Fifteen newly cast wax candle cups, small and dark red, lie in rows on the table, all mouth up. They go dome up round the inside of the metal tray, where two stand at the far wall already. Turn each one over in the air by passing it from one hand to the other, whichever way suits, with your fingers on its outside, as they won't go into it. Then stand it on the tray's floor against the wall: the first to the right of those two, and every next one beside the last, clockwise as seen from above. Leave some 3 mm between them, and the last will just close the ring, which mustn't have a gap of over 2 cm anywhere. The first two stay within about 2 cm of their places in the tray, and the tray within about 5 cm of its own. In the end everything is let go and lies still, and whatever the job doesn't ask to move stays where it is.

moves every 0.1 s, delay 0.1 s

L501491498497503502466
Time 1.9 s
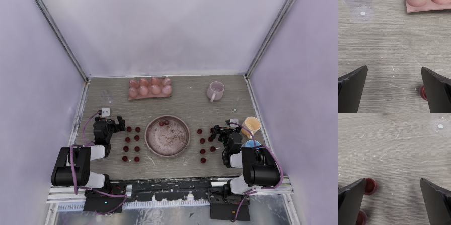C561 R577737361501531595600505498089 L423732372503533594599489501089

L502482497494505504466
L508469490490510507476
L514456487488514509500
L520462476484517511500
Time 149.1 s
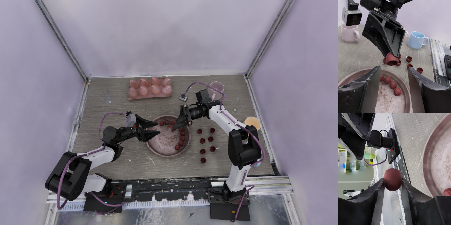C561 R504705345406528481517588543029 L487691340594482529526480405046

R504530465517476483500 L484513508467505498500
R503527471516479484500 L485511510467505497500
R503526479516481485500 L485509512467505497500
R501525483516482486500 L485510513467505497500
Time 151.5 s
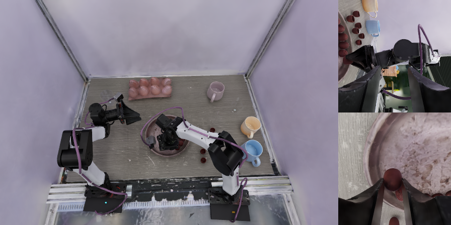C561 R501740332474596492476501597029 L464695357597500525501400495046

R503496496 L496508503491500499500
R503496494 L496508503493500500500
R503496494 L496508503494500500500
R503497493 L496506503495500500500
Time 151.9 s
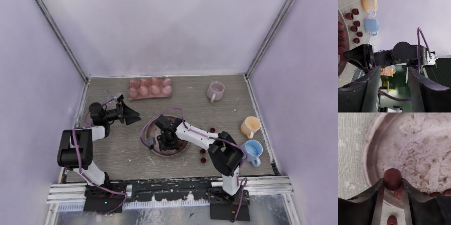C561 R501740332475597494475499597029 L464696358597500525500400501046

R502498494 L498504502
R502501495 L499502501
R501502496
R502502497
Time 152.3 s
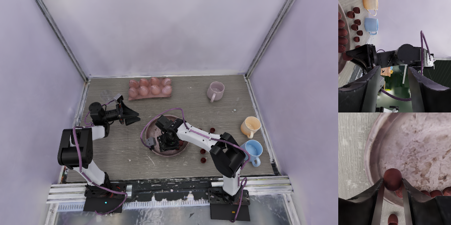C561 R502739331475597495474498597029 L463697358597501525500400505046

R501502498
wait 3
R501505499
R502510500499500501500
R502514500
R500514501
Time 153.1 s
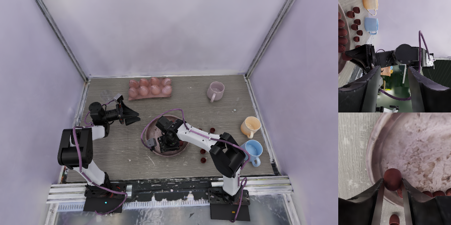C561 R503740330476597494474500597029 L463697358597501525500400504046

R497511504
R495510505501501503500
R496512505
R496511504
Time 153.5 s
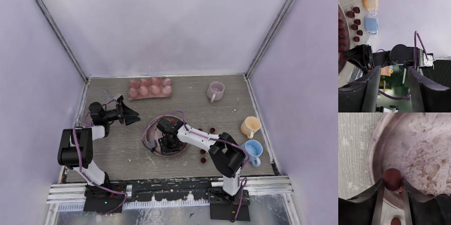C561 R503743330476597494474499597029 L463697358597501525500400504046

R497511504
R497512504
R497512504
R498510503
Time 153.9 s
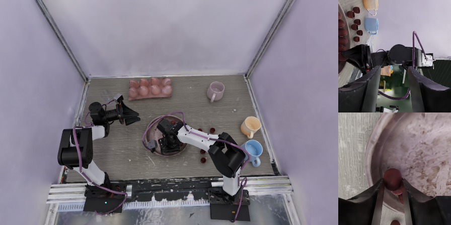C561 R503744330475597495474498597029 L463697358597501525500400504046

R498509503
R498509503
R499509503
R499509502
